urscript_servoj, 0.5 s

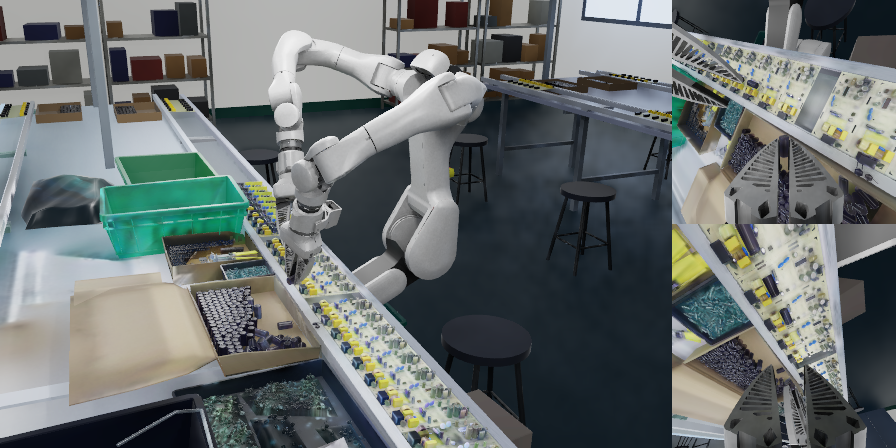R joints 29 -29 -119 -112 -64 35 6, 433 123 159, 11 52 -85, -91 39 12, 52. L joints -37 60 148 -81 3 -56 -32, 478 261 124, 3 -43 -90, -41 82 -40, 16. Camera 906 1753 826, -32 -88 -34, -94 34 0
servoj([0.4980, -0.5122, -2.0759, -1.9588, -1.1153, 0.6101, 0.1092]) # right
rq_move(144) # right
servoj([-0.6505, 1.0491, 2.5792, -1.4197, 0.0512, -0.9725, -0.5621]) # left
rq_move(221) # left

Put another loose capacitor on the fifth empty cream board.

servoj([0.3810, -0.6044, -2.1328, -2.0146, -1.8165, 0.2753, -0.1358]) # right
rq_move(143) # right
servoj([-0.5924, 1.3592, 2.3541, -1.6829, 0.8185, -1.0374, 0.0151]) # left
rq_move(229) # left
